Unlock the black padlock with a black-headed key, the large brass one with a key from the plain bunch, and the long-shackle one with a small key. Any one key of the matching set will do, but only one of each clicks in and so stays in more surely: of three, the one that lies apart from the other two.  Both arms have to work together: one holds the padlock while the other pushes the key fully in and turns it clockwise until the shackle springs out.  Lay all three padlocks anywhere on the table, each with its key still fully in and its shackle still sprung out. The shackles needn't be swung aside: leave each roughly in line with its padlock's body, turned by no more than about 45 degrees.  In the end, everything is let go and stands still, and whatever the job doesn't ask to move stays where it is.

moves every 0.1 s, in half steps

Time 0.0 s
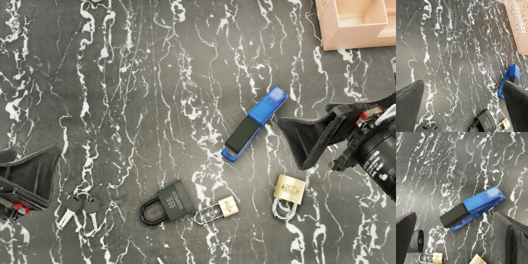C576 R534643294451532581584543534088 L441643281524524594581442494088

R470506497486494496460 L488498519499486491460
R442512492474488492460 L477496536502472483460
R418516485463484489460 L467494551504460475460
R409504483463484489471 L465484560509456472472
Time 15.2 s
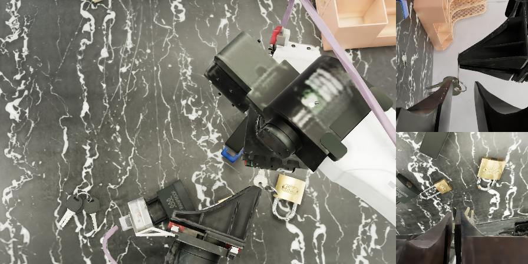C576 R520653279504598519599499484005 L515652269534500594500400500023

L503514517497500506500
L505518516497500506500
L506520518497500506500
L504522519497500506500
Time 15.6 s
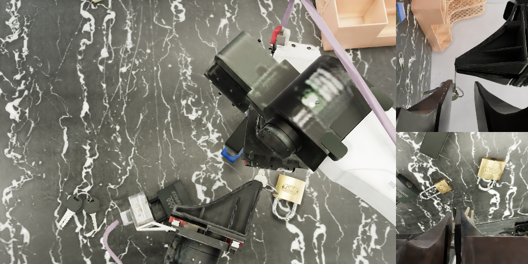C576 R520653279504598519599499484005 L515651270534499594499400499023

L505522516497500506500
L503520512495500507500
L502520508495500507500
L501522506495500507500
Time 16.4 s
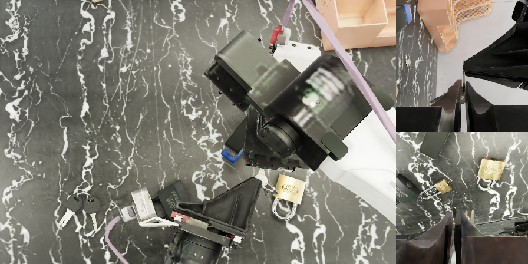C576 R520653279504598519599499484005 L515653271534502594503400501002

L500504504
L500504504
L498502504
R500502496 L497502502
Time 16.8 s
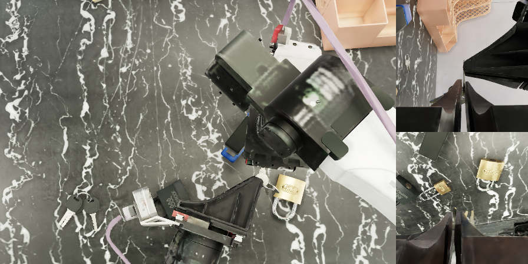C576 R520653279505598520599499484005 L516653272534502594503400501002

R498502497 L497502502
R498502497 L497502502
R498502497 L498504501
R498502497 L497502502
R498502497
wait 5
R501502497500500500514
R501502497500500500511
R501502497500500500509
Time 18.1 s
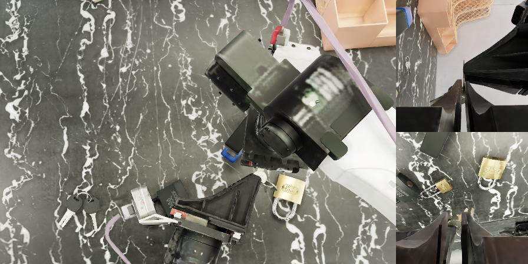C576 R520653278503598518599500484016 L515654273533502594502400501001

R505500501 L503500494
R505498504 L505500493
R506498506 L505500493
R505498504 L501500469500504500500
R505498504 L499500447
R505498504 L515500475500522500500
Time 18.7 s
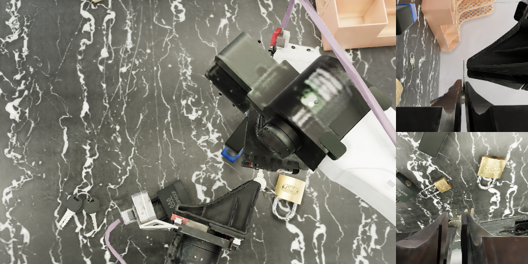C576 R520654278504598518599499484015 L516656269535504594505400502001

R503496505 L530490515501536497500
R502496503 L531480561503548494500
R499496503 L536480574503556494500
R499496503 L540486557501568495500
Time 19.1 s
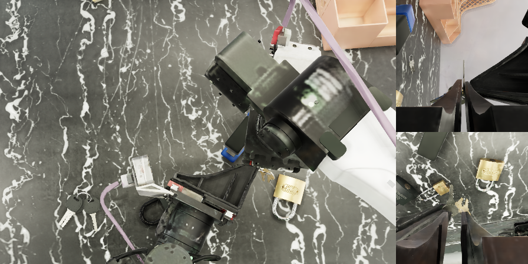C576 R521654279505598520599498483015 L516656280547505588504400503001

L539488542502574496500
R499496498 L521484532501576495500
R499496498 L505486525502578496500
R506488515499502503540 L482494513502578496500
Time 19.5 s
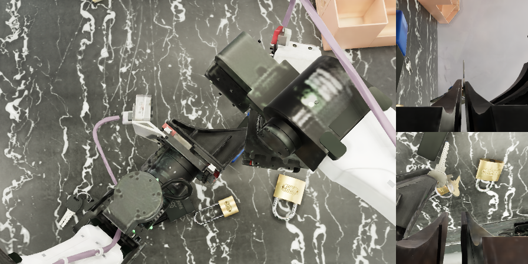C576 R521654279505598520599498483021 L515656291569505572503400503001

R516482532501504502540 L465496504502580496500
R528506521503508501540 L456494488502574496500
R542532508504512500515 L453490479503570498500
R549560488503512498510 L452486470505564497500
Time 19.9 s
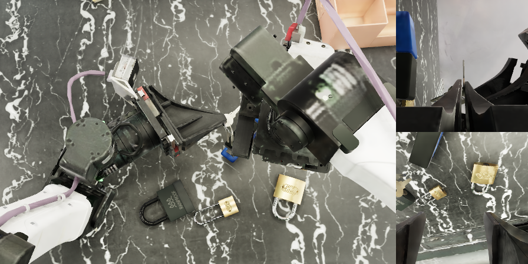C576 R525656279507598519598497479067 L505656296586504551502400505001

R549568481507512500500 L472486468505550497500
R540566493512514505500 L489492469503536498500
R532562500515514505500 L504494472503524498500
R520546511514512504500 L510492478503516498500
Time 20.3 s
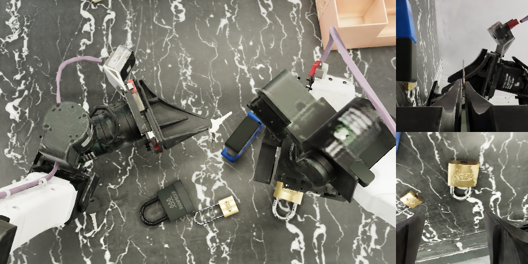C576 R533667273509598518597496475067 L501656293592503539502400504001

R508542518514510504500 L509492488503512498500
R503540521512508505500 L507490492504508500500
R506542518509508504500 L506490494504506500500
R506536515508506502500 L504494495
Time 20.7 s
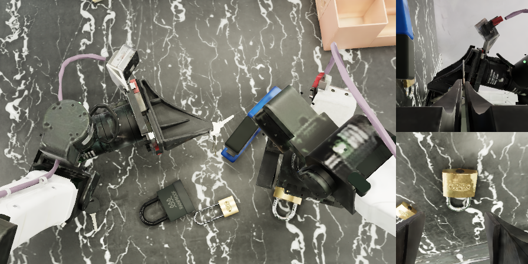C576 R535673272509598520596497472067 L502655292593503536502400504001

R506528518508506502500 L503496498
R503522517508504502500 L503496498
R505520516505504501500
R505520513505504501500
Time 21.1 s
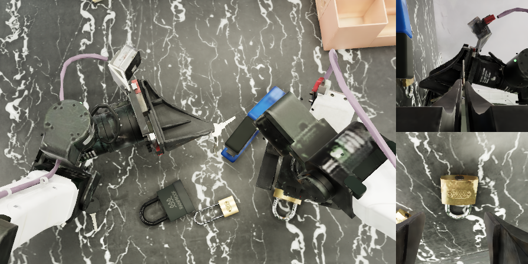C576 R535677272508597522596498472067 L502655292594503535502400503001

R507520512505504501500
R506520510504504500500
R505514513504504500500
R504508514504504500500 L499496503
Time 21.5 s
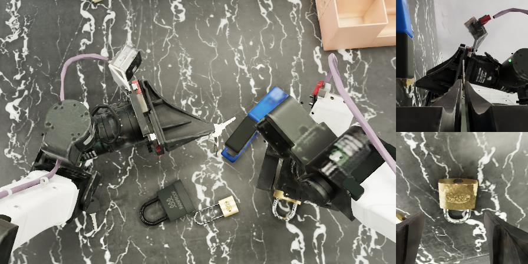C576 R535679272508597522596499471067 L502655292594503535502400503001

R504506514504504500500 L498496501
R506506510 L499496503
R506506510 L499496503
R508506509 L498496501
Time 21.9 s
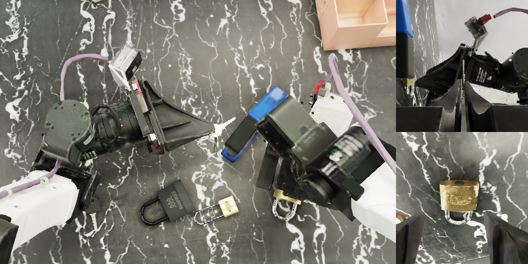C576 R535679273508597523596499471067 L502655292594503535502400503001

R505504509 L498496501
R504504507 L498496501
R502502503
hold
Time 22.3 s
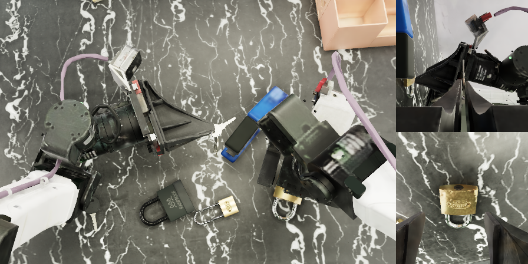C576 R536679274508597524595500470067 L502655292594503535502400503001

hold
hold
hold
hold
hold
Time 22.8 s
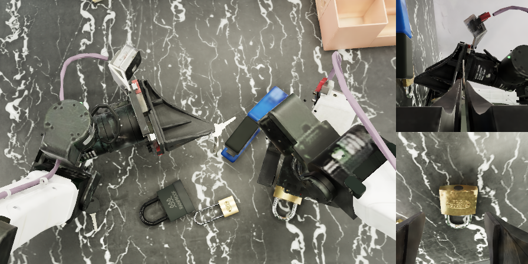C576 R536679274508597524595500470067 L502655292594503535502400503001

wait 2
R502510496
R503518494
R502524492
R500524493
R497522499
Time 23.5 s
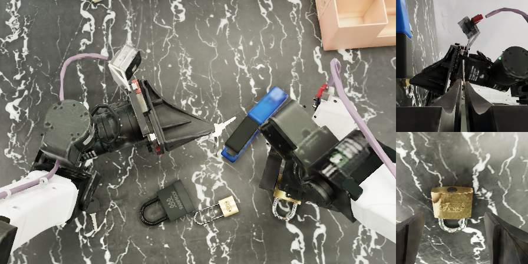C576 R537682272509597523595498470067 L502655292594503535502400503001

R494520501
R493514504
R493514504
R493516504
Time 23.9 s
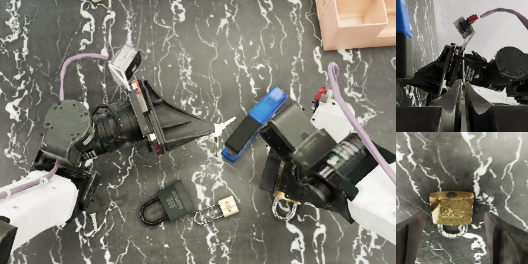C576 R537685272509597523595498470067 L502655292594503535502400503001

R494514501
R494514501
R494512501
R494508501
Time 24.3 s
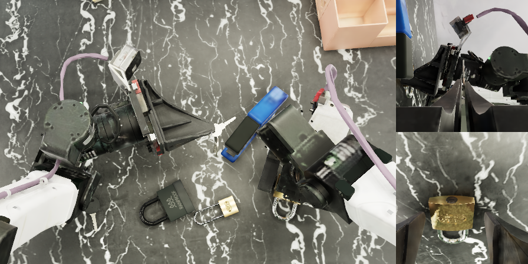C576 R537687272509597523595499469067 L502655292594503535502400503001

R496506500
R494502501
R496502500
R496502500
R496502500
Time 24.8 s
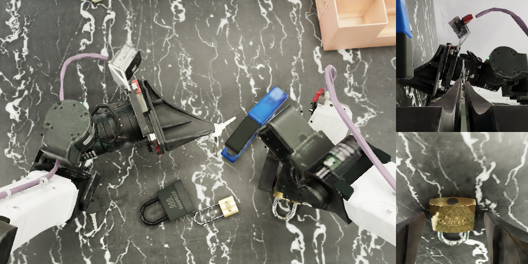C576 R537687273509597524595499469067 L502655292594503535502400503002

R497502499
hold
hold
R497500499500498500460
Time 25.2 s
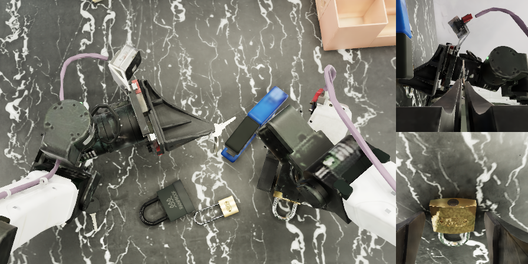C576 R537687273509597524595499469062 L502655292594503535502400503002

R499500498500498500460
R499500498500500500460
R501500497500500500460
R501500497498500501460
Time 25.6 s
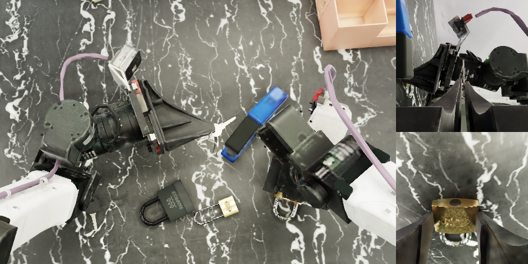C576 R537687273508597524595499469047 L502655292594503535502400503002

R502500499498500501460
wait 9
R497470499
R497440499497496499490
R496430500
R492406509500482500490
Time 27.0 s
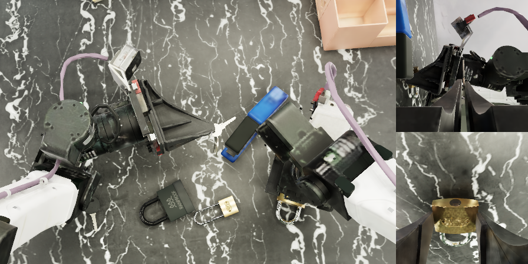C576 R537684272510597521595497470047 L502655292594503535502400503002

R490394515500470500490
R491404517496456498490
R495420515493448495490
R502442511490442494490
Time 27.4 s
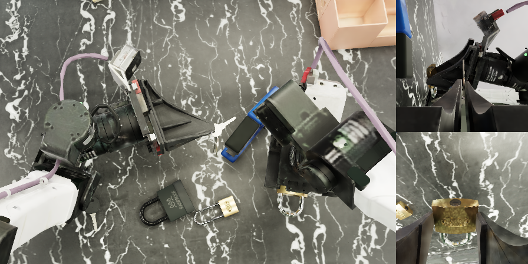C576 R534672274505598521599497488047 L502655292594503535502400503002

R504458511487440494490
R505466516487438494490
R500466521488438495490
R498464524489438497490
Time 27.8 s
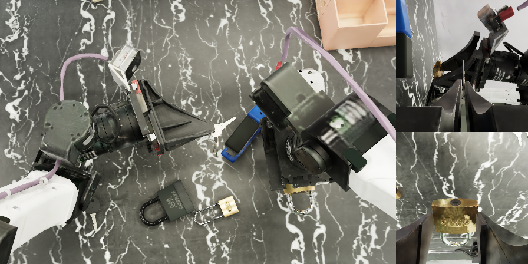C576 R534669275503599515598494517047 L502655292594503535502400503002

R497462527490438499490
R498462529493438500490
R500464528493436500490
R500464528492436502490
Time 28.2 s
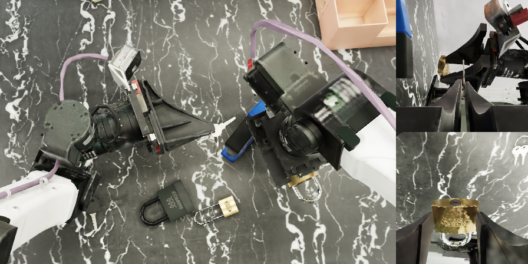C576 R534666278500599510590496544047 L502655292594503535502400503002

R498466529492436502490
R499466531493438504490
R499466531494438506490
R498466532494436506490
